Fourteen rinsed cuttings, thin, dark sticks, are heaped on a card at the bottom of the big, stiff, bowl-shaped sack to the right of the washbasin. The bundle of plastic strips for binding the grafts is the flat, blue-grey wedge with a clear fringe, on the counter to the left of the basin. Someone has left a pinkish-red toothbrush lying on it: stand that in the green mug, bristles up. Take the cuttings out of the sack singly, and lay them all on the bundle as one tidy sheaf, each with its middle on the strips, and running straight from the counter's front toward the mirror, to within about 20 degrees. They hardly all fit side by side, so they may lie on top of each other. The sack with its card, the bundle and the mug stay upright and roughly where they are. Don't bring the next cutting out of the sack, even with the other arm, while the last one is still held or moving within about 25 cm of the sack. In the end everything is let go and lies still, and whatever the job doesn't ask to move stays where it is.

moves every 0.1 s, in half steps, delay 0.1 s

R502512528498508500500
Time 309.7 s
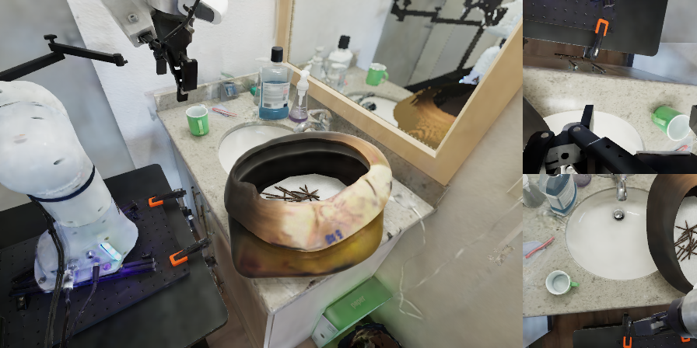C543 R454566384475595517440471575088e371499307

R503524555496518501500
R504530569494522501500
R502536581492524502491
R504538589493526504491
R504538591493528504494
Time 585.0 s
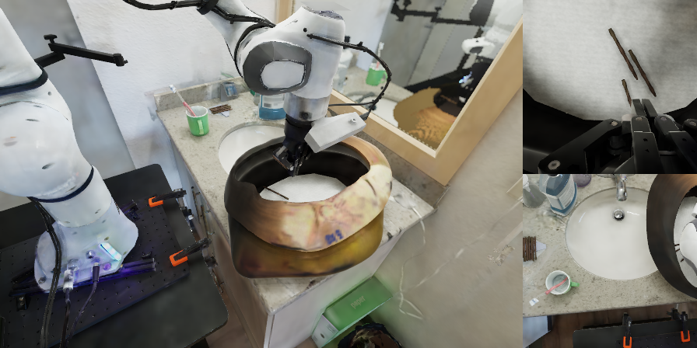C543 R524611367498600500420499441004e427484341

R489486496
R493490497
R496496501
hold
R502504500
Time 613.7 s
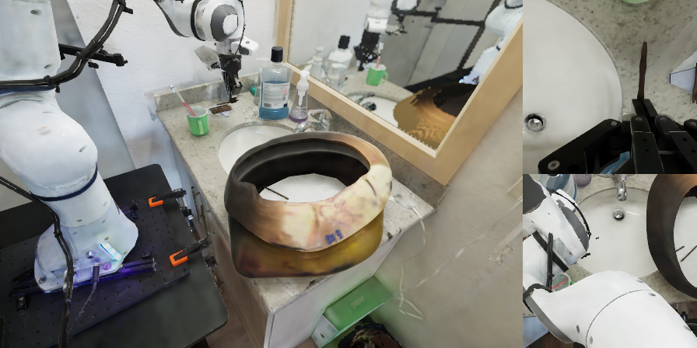C543 R479616469500600501455499589005e432494374

R475534587496498501496
R470536594
R476532580496498501496
R473536579
R475538577494498501496
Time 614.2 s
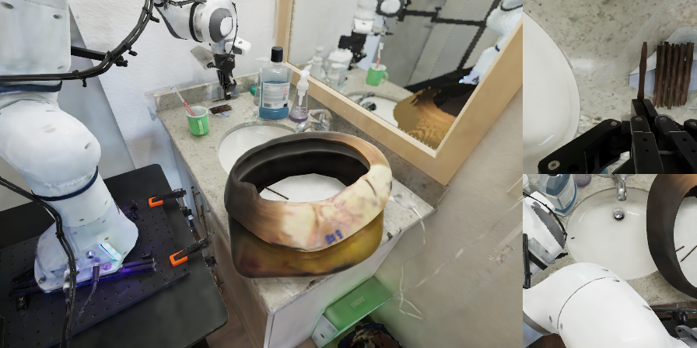C543 R473621483500600502452498588005e434500382

R475538577494498501496
R478534564492498502496
R485540548492500500496
R493544534492502500496
R497546525492502500496
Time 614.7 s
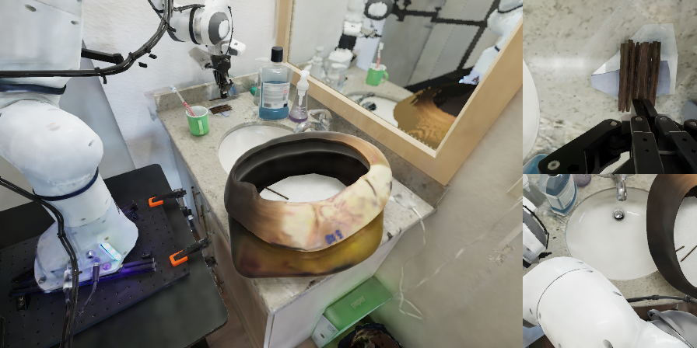C543 R468626493499600503449497586005e435506389

R498542519494502499496
R499536516494504499496
R499532516496504499496
R500530518
R500530518
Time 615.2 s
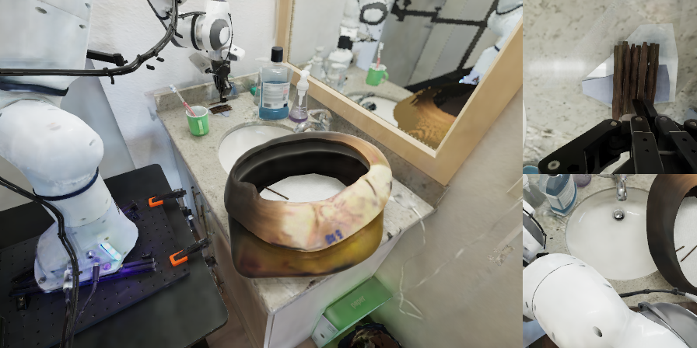C543 R467631495499600501449498586005e437509393

R500532518
R501528516
R503522516
R503516514
R502514512
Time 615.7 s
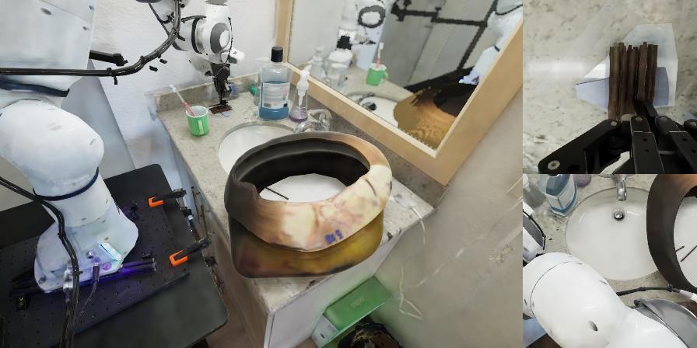C543 R467634496498600501449498586005e437511394

R502512512
R502514510
R504512507
R503510505
R504504501
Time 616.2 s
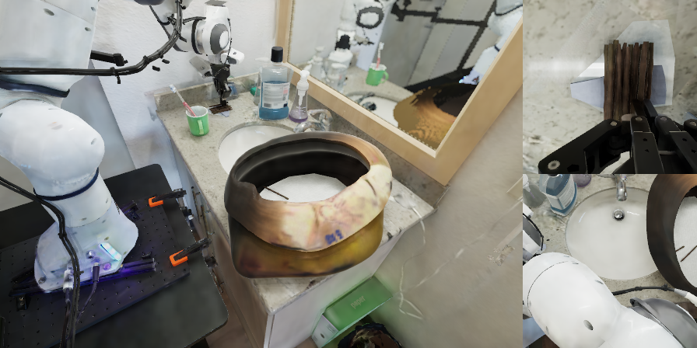C543 R467635497499600501450499587005e437512396

hold
R501496496
R499496494
R499496494
R497498496
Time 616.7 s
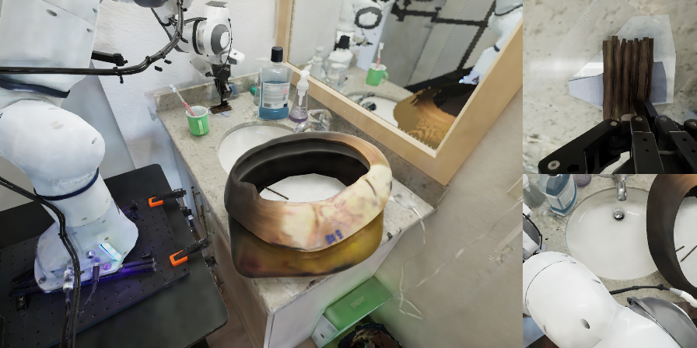C543 R467635498500600500451500587005e437513397

R497498496
R497498496
R497498496
R497498496
R497498496
R499498496
R499498496
R499498496
R499498496
R499498496
R499498496
R499498496
R499498496500498500514
R499498496500498500512
R500498498500498500510
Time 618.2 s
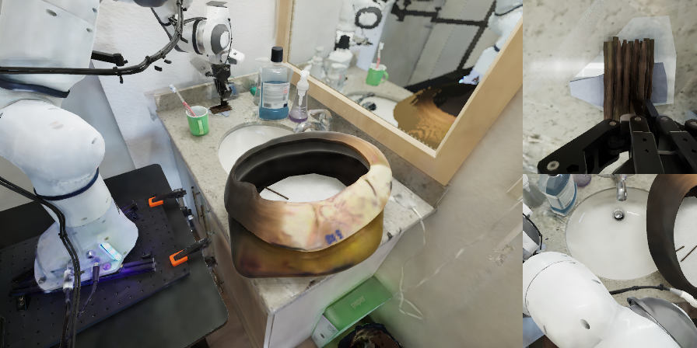C543 R467635497500600500451500587011e437513396

hold
hold
hold
hold
hold
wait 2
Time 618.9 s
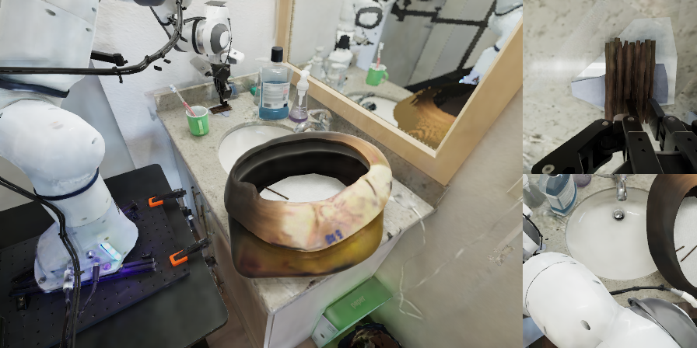C543 R467635497500600500450500587016e436513396

hold
hold
R504470491
R507438482500502502500
R518428458500504502500
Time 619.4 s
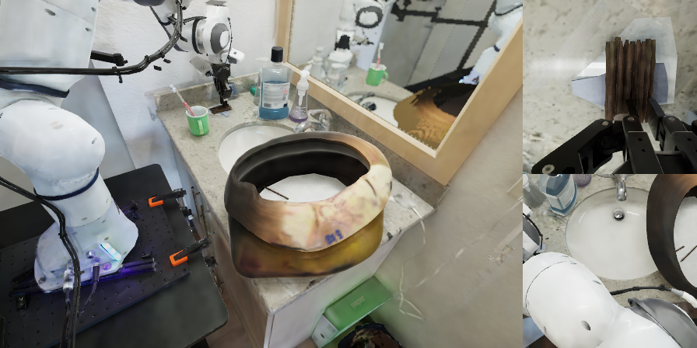C543 R468634497500600500450500587016e436512395

R523430434500506502500
R522448426500508502500
R520462416501508504500
R519470412501508506500
R521470412501510506500
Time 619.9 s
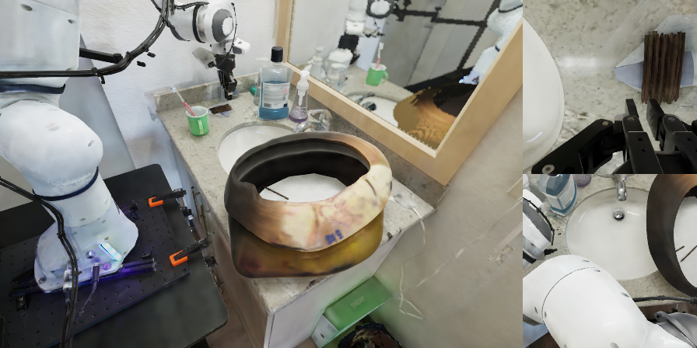C543 R474623486502600499452502588016e435503387

R513476434503508505500
R515474436505508503500
R517474433505510503500
R524472426507510503500
R521476443507508503500
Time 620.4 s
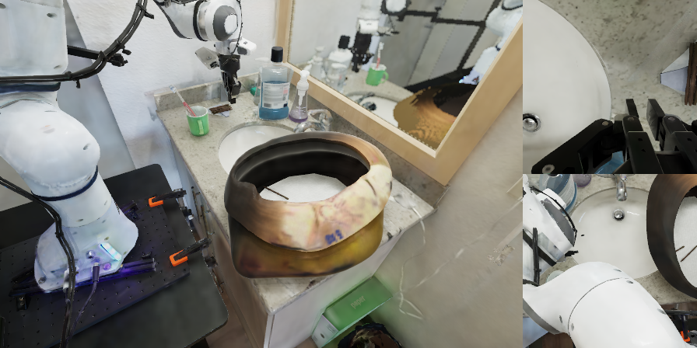C543 R479619471501600496456504590016e434497378

R523474440509508502500
R522472438509510502500
R527470431509510502500
R522474447507508503500
R523472444509508502500
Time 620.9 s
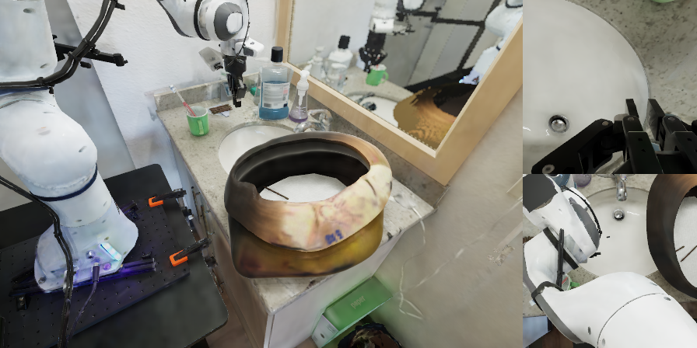C543 R485614458501600496460504591016e431491369

R523472442509510502500
R527470433509510502500
R522474449507508503500
R524472446507508503500
R525470442507510503500
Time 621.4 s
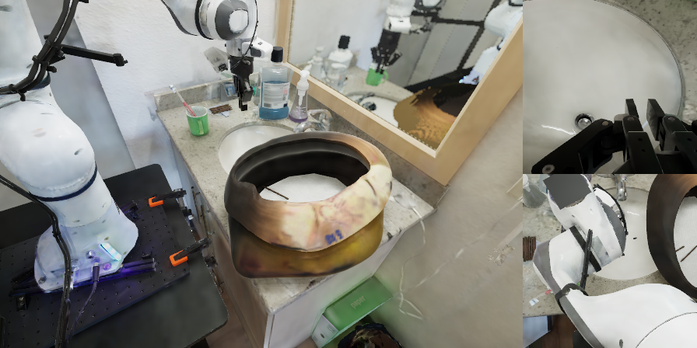C543 R491610445501600497463503593016e428488361

R527468433507510503500
R520472447507508503500
R521468443507508503500
R520468439507508503500
R525466434507510503500
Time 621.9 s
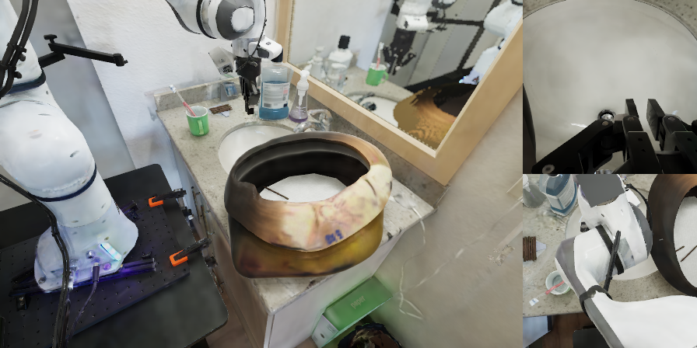C543 R496606432501600497467503594016e425485354

R528464429507510503500
R530464427507510505500
R524468440507508505500
R524470440507510503500
R526472438507510503500
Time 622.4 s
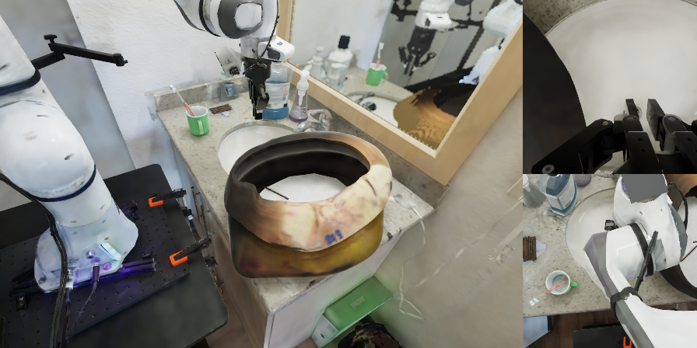C543 R503601417501600497472503596016e421484347

R524476446505508503500
R528476439505508503500
R532476434504508501500
R531478443506508501500
R534480436504508501500
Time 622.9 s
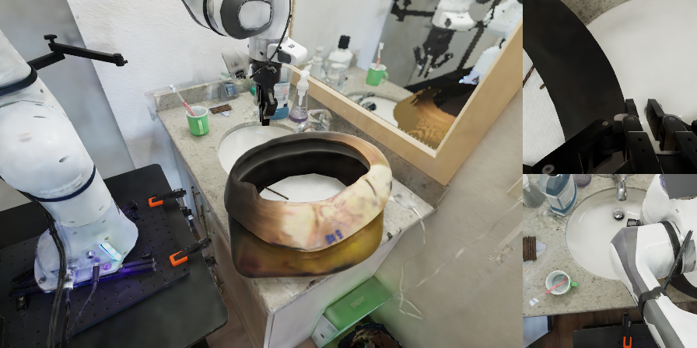C543 R508598404500600498477502597016e418483343

R535480432504510499500
R533482440504508499500
R536484436504508499500
R539486429502508500500
R536488436502508500500
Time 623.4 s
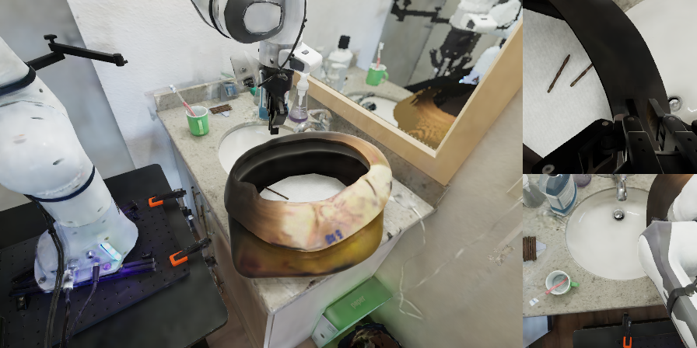C543 R513597391499600499482501598016e417483339

R539494431502508498500
R540498427502508498500
R538500437502506498500
R538514437502506498500
R539526443501506496500
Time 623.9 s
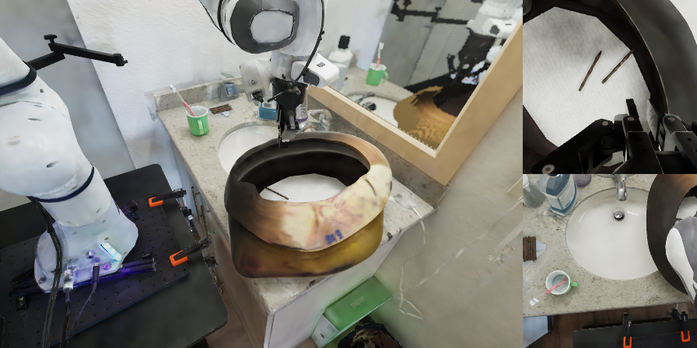C543 R518597377498600500487500599016e417483337

R541534449501504496500
R538528466
R538532476
R536532485
R536532487
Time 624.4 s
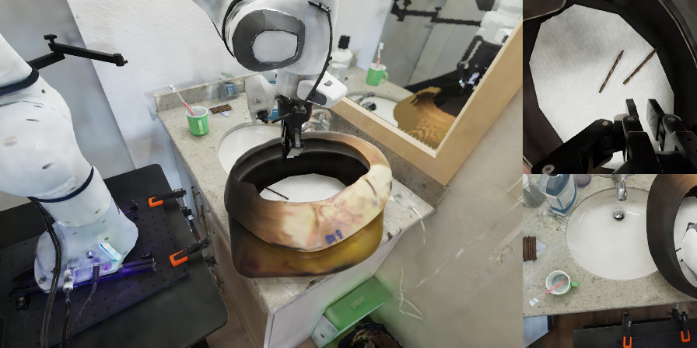C543 R521602369498600500489500599016e419483337

R534530487
R533526489
R533522491
R531520492
R531520492501504496500
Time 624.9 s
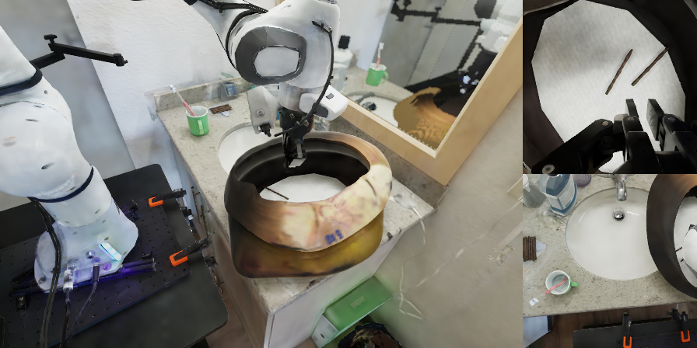C543 R522606366498600499488500599016e422483338

R531520492501504496500
R530514496
R528510498
R527506501
R527502503
